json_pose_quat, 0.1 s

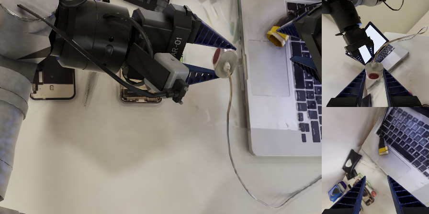R 373 -178 125, 50 5 -86, -68 -60 -43, 55. L 329 -46 156, -13 -98 -13, -68 18 -71, 42. Camera 129 213 708, 23 -27 -94, -7 -96 26
{"right": {"position": [0.373, -0.178, 0.125], "rotation": [0.138, -0.866, 0.427, -0.221], "gripper": 0.055}, "left": {"position": [0.329, -0.046, 0.156], "rotation": [0.286, 0.237, -0.713, 0.595], "gripper": 0.042}}

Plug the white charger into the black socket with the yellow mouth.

{"right": {"position": [0.384, -0.183, 0.113], "rotation": [0.064, -0.875, 0.407, -0.254], "gripper": 0.062}, "left": {"position": [0.329, -0.046, 0.157], "rotation": [0.286, 0.236, -0.713, 0.595], "gripper": 0.000}}
